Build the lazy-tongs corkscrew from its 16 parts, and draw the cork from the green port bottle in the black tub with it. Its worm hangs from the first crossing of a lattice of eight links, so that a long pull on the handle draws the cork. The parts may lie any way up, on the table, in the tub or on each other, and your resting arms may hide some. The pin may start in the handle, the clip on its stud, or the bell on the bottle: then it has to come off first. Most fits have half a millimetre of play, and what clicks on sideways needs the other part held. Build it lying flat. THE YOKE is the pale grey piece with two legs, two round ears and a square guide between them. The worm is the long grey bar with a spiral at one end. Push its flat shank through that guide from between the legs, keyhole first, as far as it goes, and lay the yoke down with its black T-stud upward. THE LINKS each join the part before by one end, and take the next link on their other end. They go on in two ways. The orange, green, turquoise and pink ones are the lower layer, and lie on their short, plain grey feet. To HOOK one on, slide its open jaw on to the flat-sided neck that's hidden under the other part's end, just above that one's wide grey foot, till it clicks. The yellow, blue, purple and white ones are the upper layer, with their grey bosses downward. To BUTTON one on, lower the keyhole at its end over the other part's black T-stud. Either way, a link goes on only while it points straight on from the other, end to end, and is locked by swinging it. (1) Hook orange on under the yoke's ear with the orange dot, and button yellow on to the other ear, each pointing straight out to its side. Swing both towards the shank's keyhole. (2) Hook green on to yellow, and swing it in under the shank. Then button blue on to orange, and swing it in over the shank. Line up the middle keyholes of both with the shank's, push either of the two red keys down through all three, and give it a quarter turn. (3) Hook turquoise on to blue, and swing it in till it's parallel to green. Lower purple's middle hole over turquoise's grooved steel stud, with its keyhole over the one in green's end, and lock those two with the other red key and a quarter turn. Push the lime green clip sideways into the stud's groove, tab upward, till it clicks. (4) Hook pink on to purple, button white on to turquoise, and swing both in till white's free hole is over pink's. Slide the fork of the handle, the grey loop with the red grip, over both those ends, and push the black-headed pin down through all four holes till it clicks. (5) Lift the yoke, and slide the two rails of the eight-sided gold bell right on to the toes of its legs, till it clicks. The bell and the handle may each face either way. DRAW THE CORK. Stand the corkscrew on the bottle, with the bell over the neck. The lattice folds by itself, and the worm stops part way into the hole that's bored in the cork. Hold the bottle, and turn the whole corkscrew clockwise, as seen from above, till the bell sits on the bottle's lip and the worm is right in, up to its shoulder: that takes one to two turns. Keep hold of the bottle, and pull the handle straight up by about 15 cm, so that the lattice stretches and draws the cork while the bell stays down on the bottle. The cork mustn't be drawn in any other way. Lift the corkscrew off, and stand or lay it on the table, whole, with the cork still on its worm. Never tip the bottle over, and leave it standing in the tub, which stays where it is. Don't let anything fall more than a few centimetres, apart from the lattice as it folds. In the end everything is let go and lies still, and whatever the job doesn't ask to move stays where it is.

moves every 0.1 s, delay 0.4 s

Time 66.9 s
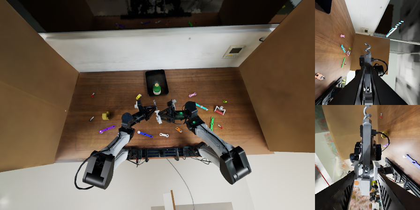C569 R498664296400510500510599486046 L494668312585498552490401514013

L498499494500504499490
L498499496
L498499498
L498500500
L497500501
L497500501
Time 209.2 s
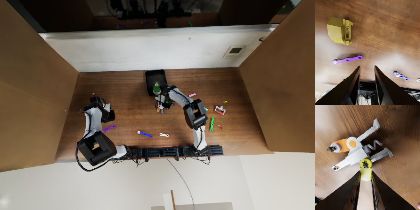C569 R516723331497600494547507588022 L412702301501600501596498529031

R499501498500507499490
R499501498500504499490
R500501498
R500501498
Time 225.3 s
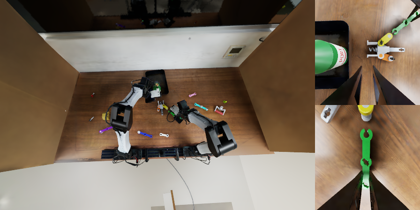C569 R535726309482597518572500570014 L492711345548587506511501401023

L506505499499502497500
L505505498498502498500
L505506497498502498500
L505505498499502498500
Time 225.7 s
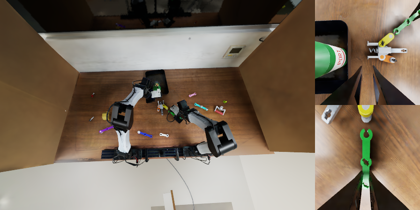C569 R535725310482597518571500570014 L493713345548587506511501401023

L504503499
L503501500
hold
hold
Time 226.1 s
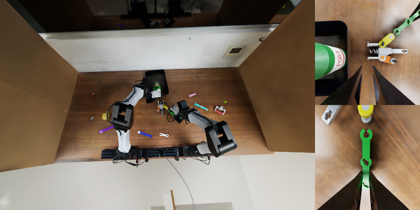C569 R535725310482597518571500570014 L493714345549587505510500401023

hold
hold
hold
R499499502500500499490 L503505501
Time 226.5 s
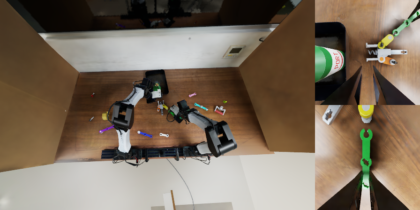C569 R535725310482597518571500570014 L494714345550586504509500400023

R498500502 L505509501
R498501502499500498490 L506512500
R500504500497501497490 L505512498
R501505499497501496490 L503511498
R502508498496501496490 L502510497497498501500
R503510496495502495490 L502511497497498501500
R505510497496502495490 L502511497497498501500
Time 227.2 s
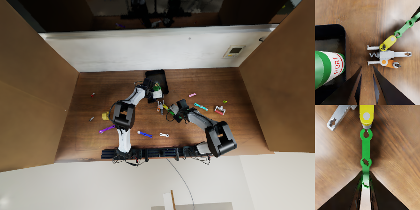C569 R534724311481596520571499571014 L497716346551586505507502400023

R505509496496502496490 L501509498498498501500
R506509496496503496490 L500506498498497501500
R506509496496502496490 L499504498498497501500
R506509496497503496490 L497504497497497501500
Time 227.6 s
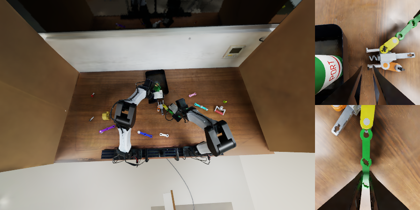C569 R532723312481596519570499572014 L498719346551586505506502400023

R506507496497502497490 L497505497497497501500
R504505497498502498490 L497505497498497501500
R503503498 L497504497498497501500
R502502499 L497504496498498501500
